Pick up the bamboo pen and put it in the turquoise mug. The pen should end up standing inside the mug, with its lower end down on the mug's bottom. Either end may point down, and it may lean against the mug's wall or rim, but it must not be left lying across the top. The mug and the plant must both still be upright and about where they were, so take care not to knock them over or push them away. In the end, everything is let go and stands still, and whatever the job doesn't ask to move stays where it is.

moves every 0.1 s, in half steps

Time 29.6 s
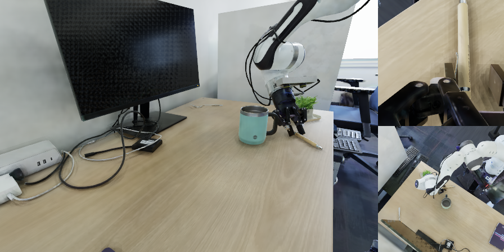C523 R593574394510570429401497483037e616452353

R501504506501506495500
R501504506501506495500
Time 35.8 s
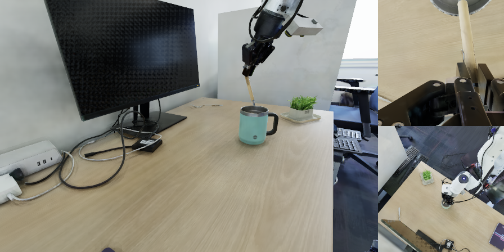C523 R546522399474590534421500439014e621399306

R503582489
R503584489
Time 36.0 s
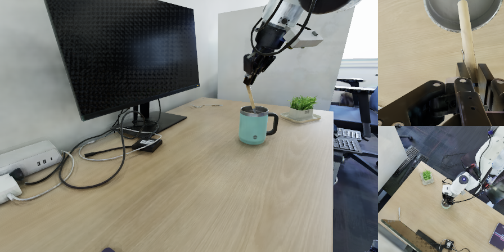C523 R547529398474591533421500439014e619401309

R502586492
R500564496
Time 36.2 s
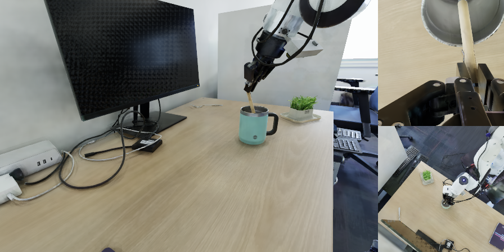C523 R547534397474591533421500439014e617403312

R500560496
R501556497
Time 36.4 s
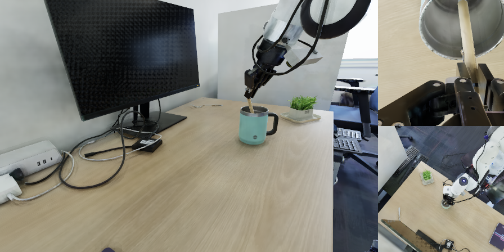C523 R548539396474591533421499439014e615404314

R501550497
R501548497
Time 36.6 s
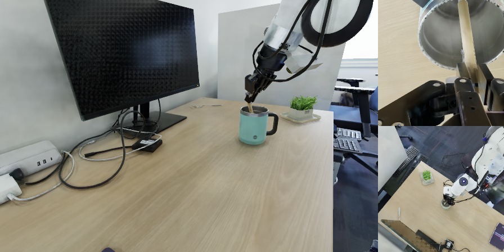C523 R548542396474591533421499439014e613406315

R500538500
R500530500
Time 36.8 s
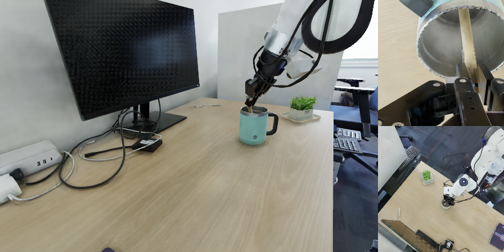C523 R548545395474591533421499439014e611407316

R499520503
R499514503
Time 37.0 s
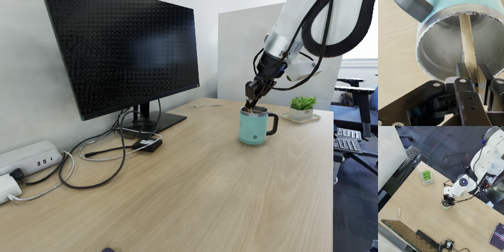C523 R548546395474591533421499439014e611408317

R498510504
R498508504
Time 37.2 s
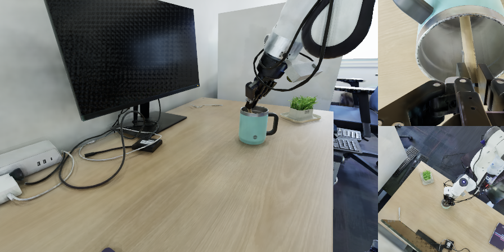C523 R548547395474591533421499439014e611408317

R498506504500500500514
R498504504500500500513
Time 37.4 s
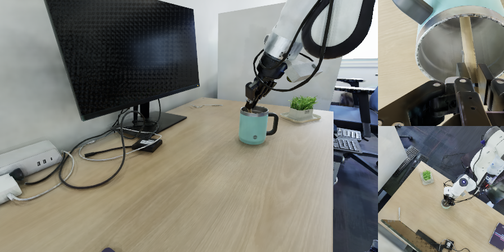C523 R548547395474591533421499439018e610408317

R499502503500500500513
R501498502500500500505
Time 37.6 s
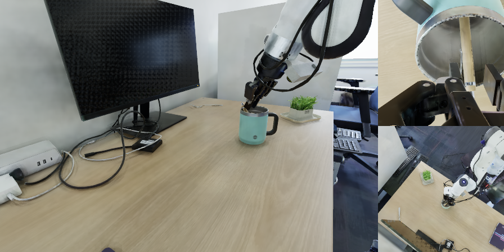C523 R548547395474591533421499439027e611408317

R509454488500500500508
R520410474500500500508
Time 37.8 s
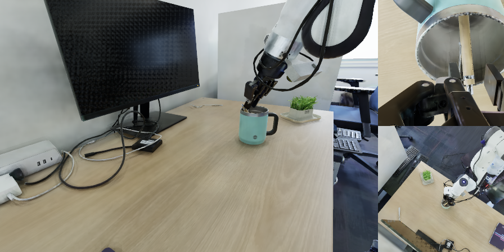C523 R548545395473590534421499439032e612407316

R530368464499500498540
R541342452498500497540
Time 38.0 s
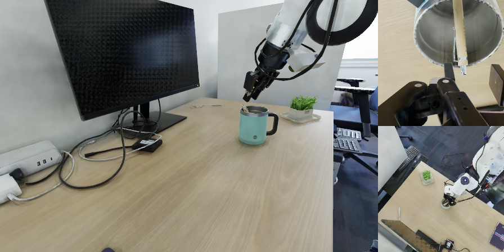C523 R548537394472590534420498439043e616403312

R543376458499500494540
R540420465498498492540
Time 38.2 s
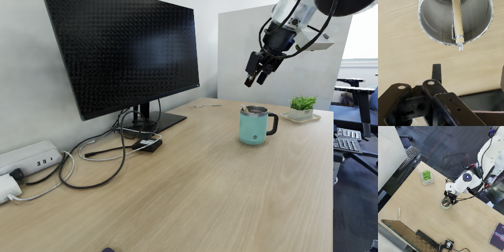C523 R549526392472589535420498440062e622398305

R532468472498496492531
R524496478496496493521
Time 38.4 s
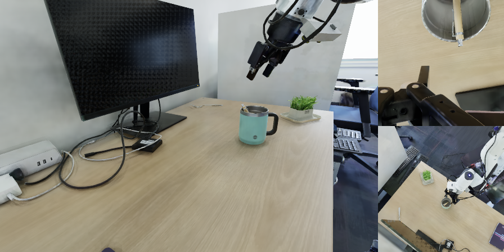C523 R551524391472589536420499440081e624397301

R517504485494498494512
R514502489495498496500
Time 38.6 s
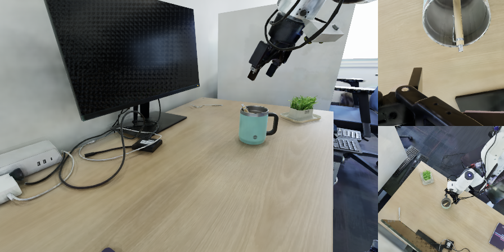C523 R552524390473590534420499440088e624396301

R510498494
R507494496
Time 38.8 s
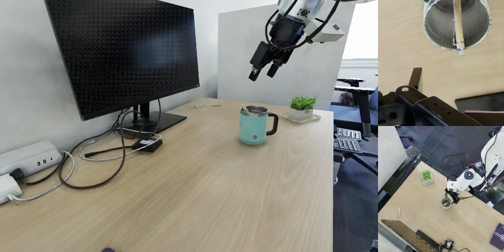C523 R553525390473590534421499439088e624396300

R505494497
R501496497
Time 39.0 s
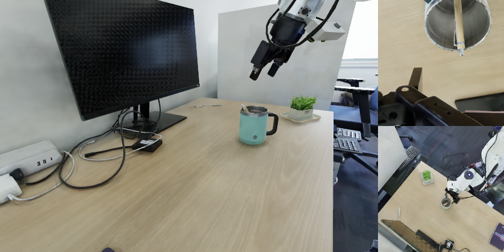C523 R553524389474591533421499439088e624396300

hold
hold
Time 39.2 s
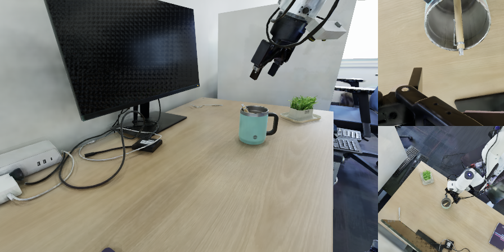C523 R553524389474591533421500439088e625396299

hold
hold
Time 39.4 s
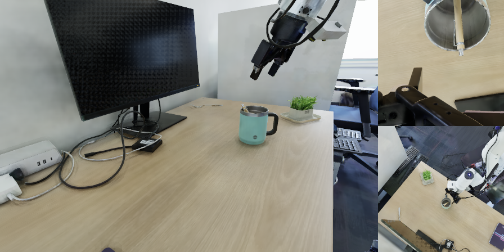C523 R553524389474591533421500439088e625396299

hold
hold
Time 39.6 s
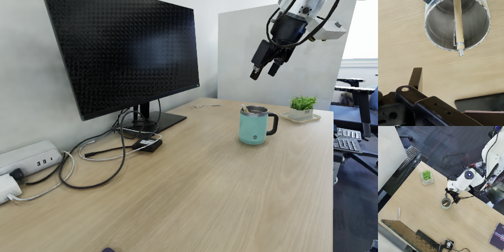C523 R553524389474591533421500439088e625396299

hold
hold
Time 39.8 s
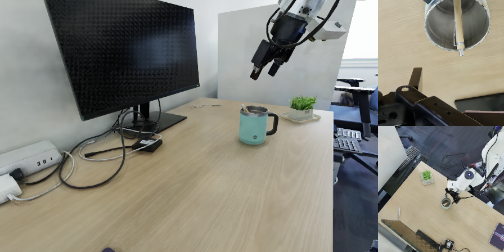C523 R553524389474591533421500439088e625396299

hold
hold
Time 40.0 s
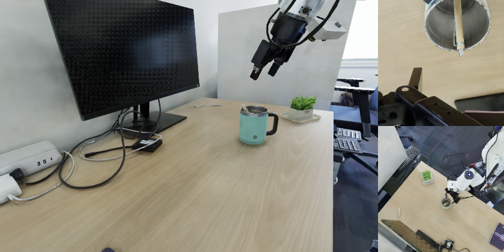C523 R553524389474591533421500439088e625396299

hold
hold
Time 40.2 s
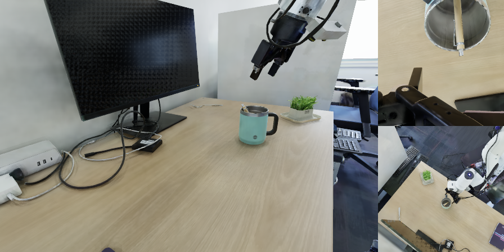C523 R553524389474591533421500439088e625396299

hold
hold
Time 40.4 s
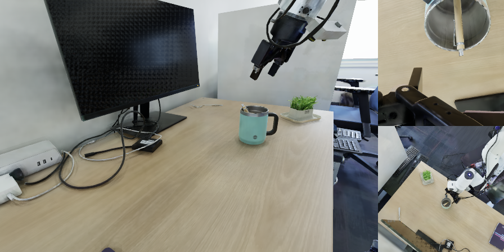C523 R553524389474591533421500439088e625396299

done
